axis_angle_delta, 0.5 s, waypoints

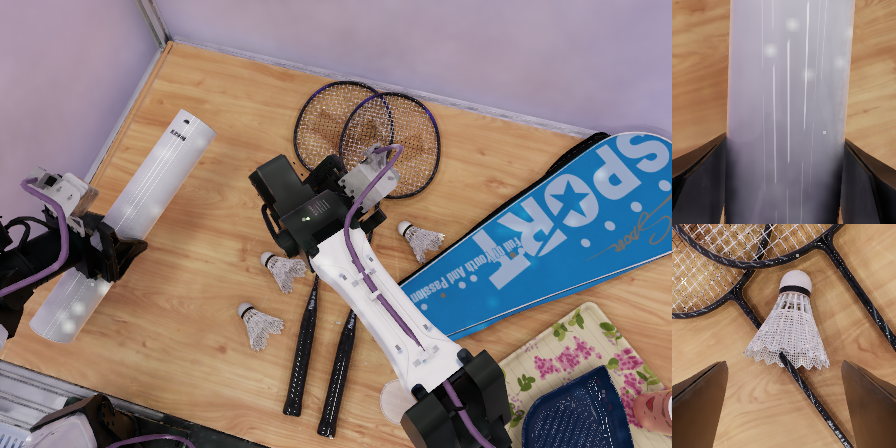R 432 87 76, 69 -20 -69, -51 -81 -28, 75. L 284 391 113, 82 -28 -51, -30 -95 3, 64. Camera 145 6 745, 36 10 -93, 28 -96 0

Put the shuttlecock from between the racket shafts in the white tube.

right position: 1.6 0.1 -3.5; rotation: 0.65 0.68 0.34 3.0; gripper: 7.4
left rotation: -0.10 0.78 0.62 0.1; gripper: 2.3
